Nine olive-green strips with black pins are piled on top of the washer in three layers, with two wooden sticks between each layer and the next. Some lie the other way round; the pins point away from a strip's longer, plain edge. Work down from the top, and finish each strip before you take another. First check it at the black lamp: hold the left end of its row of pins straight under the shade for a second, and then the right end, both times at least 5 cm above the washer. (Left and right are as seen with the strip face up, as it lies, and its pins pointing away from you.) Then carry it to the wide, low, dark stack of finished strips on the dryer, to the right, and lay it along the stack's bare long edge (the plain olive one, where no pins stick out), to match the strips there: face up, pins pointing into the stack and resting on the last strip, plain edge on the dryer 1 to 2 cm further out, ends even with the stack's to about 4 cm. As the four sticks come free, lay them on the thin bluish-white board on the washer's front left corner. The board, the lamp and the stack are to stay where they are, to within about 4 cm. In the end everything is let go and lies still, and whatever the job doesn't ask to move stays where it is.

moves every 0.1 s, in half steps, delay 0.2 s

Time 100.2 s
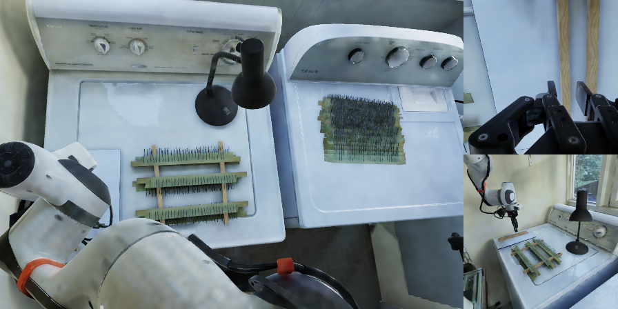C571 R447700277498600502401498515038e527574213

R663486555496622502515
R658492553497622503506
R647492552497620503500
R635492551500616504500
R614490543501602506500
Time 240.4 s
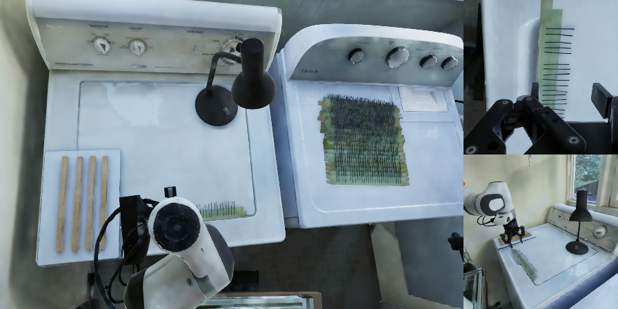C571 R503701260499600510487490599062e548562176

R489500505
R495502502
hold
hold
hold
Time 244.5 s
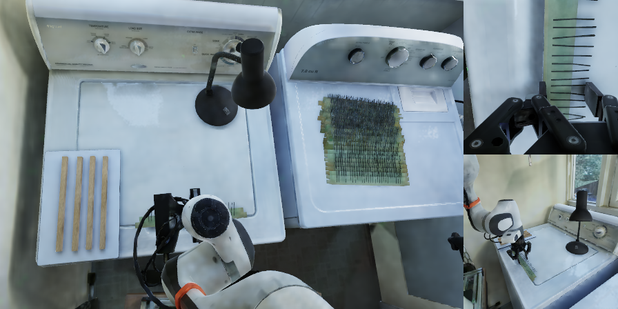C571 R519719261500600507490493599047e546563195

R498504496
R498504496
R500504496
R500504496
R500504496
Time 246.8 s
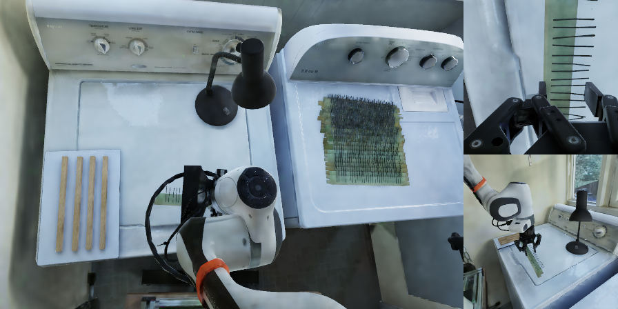C571 R536699275491599506510495599047e552561182

R629450615497544523490
R620460630497544521490
R603474640496542515490
R588482645495540509490
R564492631495534504490
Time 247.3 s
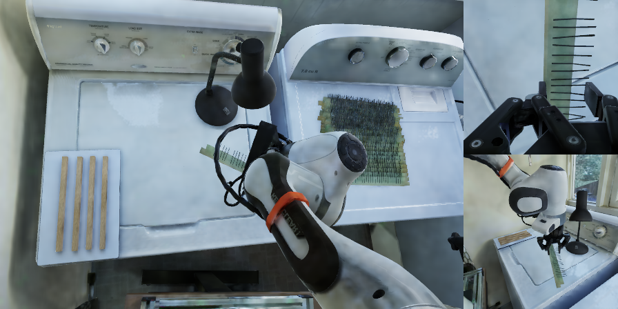C571 R562690296480597512540497592047e557563190

R547494617495532502490
R529492588495526502490
R519486566495520502490
R510480537495514504490
R506474519497510503490
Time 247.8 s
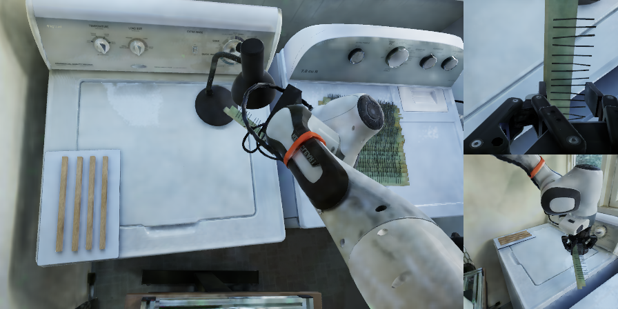C571 R572693316482597514554498584047e557567208

R503470507497508503490
R502468499497508503490
R501468497497506503490
R501470497497506503490
R501472497
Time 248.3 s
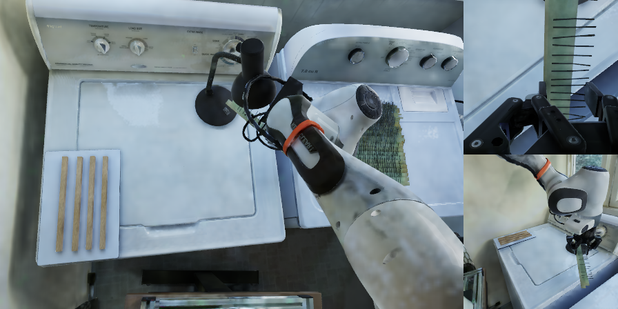C571 R572693318482597513556499583047e558568211

R499478494
R497484493
R497492493
R499498492
R499504494
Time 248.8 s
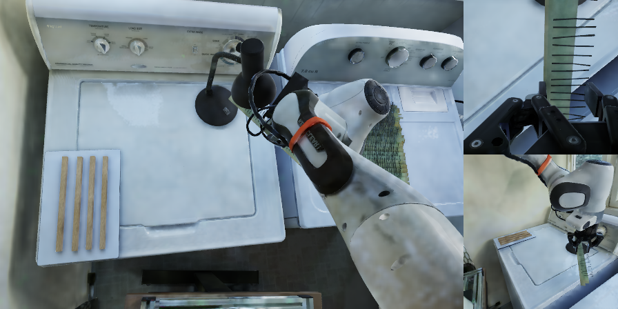C571 R573689319480597513558501582047e558568210

R499506494
R499506494
R500504496
hold
hold
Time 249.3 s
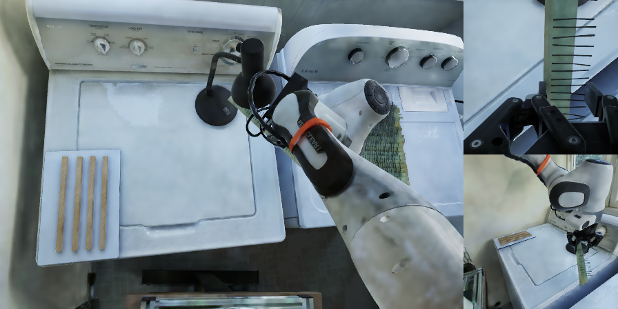C571 R572690318481597512558501582047e558568210

hold
R503498503
hold
hold
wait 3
R499498487502488499490
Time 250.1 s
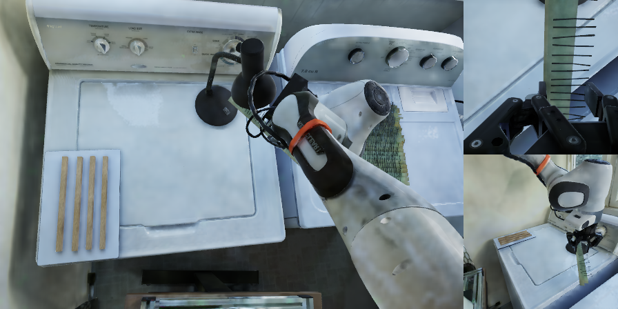C571 R573690318481597513558500582047e558568209

R499494474501476502490
R497488440501446502490
R494482410500420500490
R484490391498396495490
R473500387498382490490
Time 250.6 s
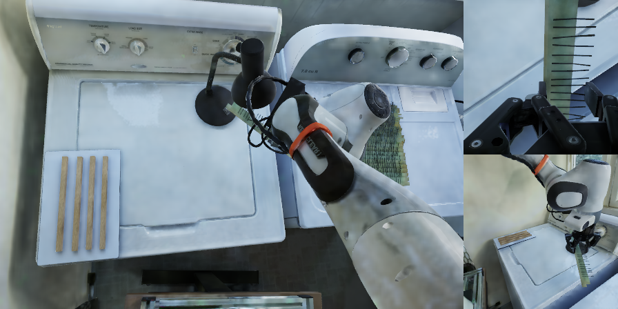C571 R572690313480598509541499591047e558567207

R449518407499374483490
R431534430501370478490
R411540468507370473490
R403540500515372469490
R401528529520378471490
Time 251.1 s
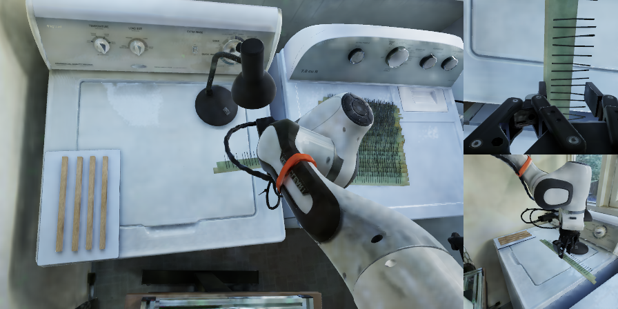C571 R564693297492600497466500594047e556564200

R405516547522382477490
R424502554519398483490
R441498558517412488490
R461498550511434491490
R475502542508450494490
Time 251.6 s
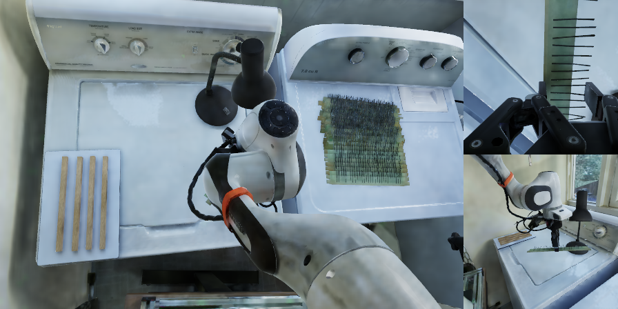C571 R545695304505599511414499551047e552564199

R488504532503468497490
R496508524501480497490
R500508520499488498490
R499508518499492498490
R501508517497492499490
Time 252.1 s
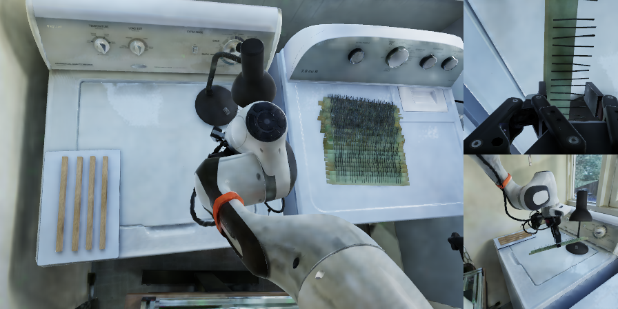C571 R542694307505599516406499534047e551564200

R501510517497494499490
R500508515
R501506513
R501504508
hold
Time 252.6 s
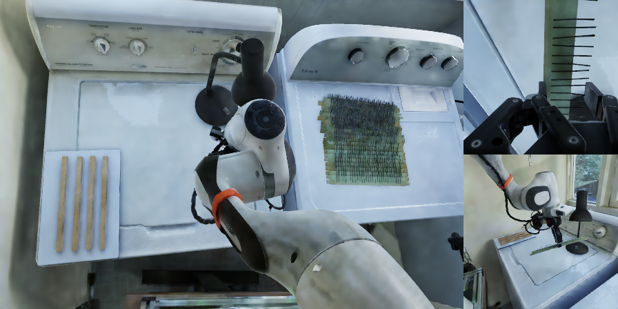C571 R542695309505599516405500531047e551565202

hold
R502496495
R499496494
R499496494
R499496494
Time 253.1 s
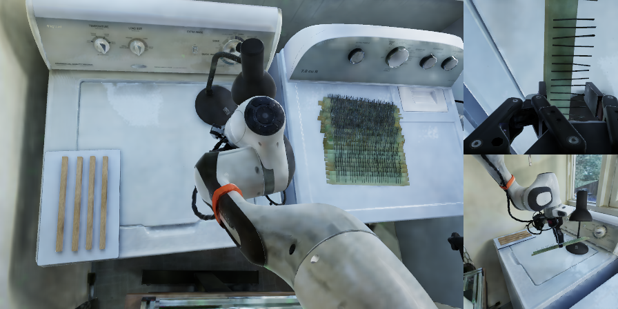C571 R542695310505599516405500531047e551565203

R499496494
R498496495
R498496496
R498496496
R501496497
R501496497
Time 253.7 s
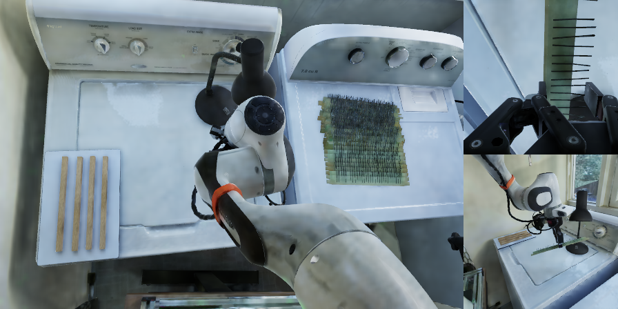C571 R542695309505599515405500531047e551565203

hold
hold
hold
hold
hold
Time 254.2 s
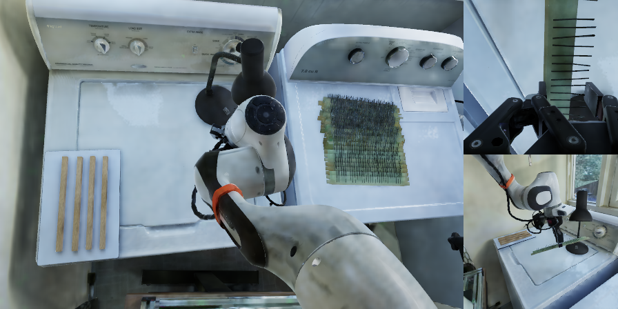C571 R542695309505599515405500531047e551565203

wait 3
R517504494500504500490
R536504492498510501490
R583506484495522502490
R622506478491532504490
R657506473490542507490
R676508471490546507490
R682510470493550508490
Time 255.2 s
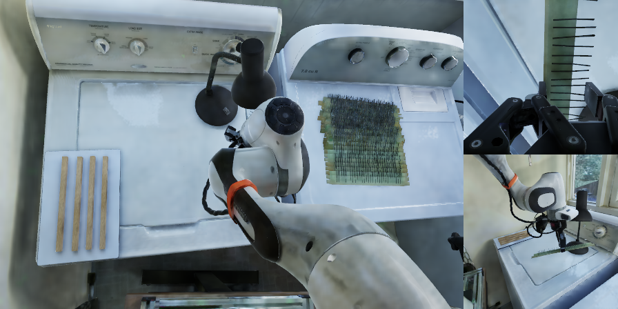C571 R557696306505599510411500545047e554565202

R683512472495552509490
R682514479498552510490
R684518485500552511490
R686524493502552510490
R690528497502552510490
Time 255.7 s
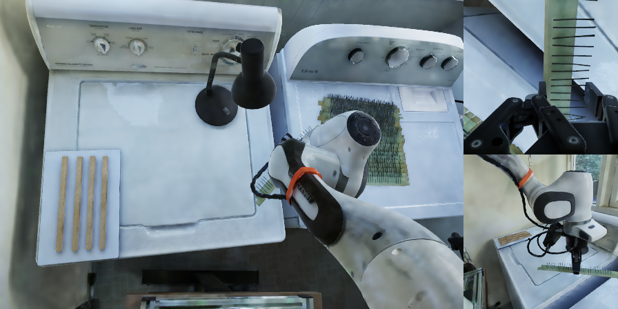C571 R593697298501600507431495572047e561566203

R693532500504554509490
R697534503505554506490
R699534504507554506490
R699534504507552506490
R693534505507550506490
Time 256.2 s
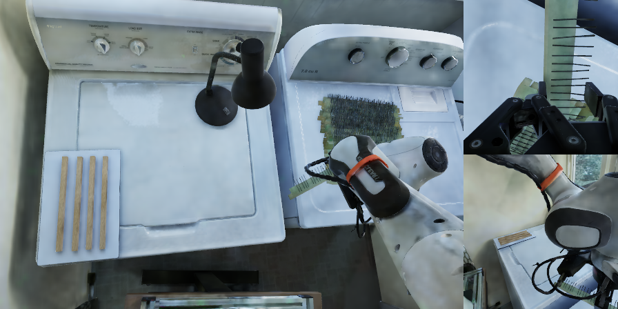C571 R628700294497599513461487591047e569569209

R689534504506548504490
R665534506505542502490
R642532508503536501490
R606530511501526502490
R581524514500520500490
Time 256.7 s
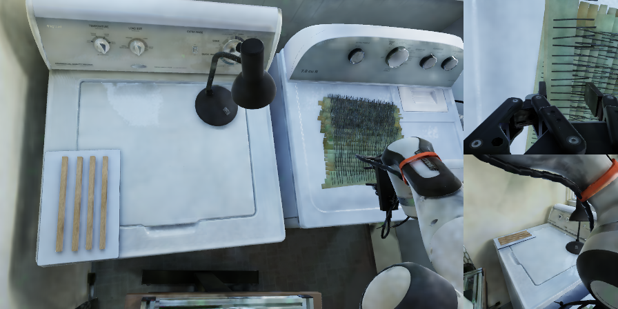C571 R659703291498598521491479597047e579576217

R553520515500514500490
R535516515497508499490
R523514512497506499490
R518514510496506500490
R517514508496506500490
